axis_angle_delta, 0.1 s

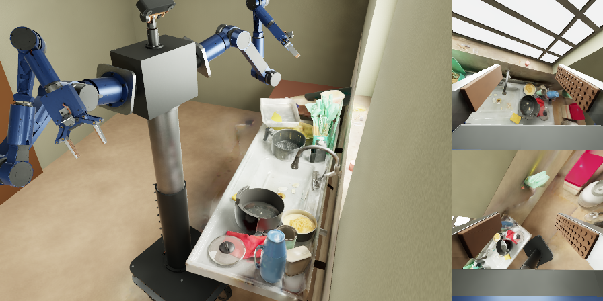R 246 -503 866, 55 2 -83, -52 -77 -37, 75. L 329 525 872, 80 0 -60, 30 -87 40, 75. Base. Camera 1018 -886 1397, -51 65 -56, 79 62 0

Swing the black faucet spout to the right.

left position: 0.0 0.0 0.0; rotation: 0.50 0.81 -0.30 0.2
base: 0.9 -0.3 -0.2
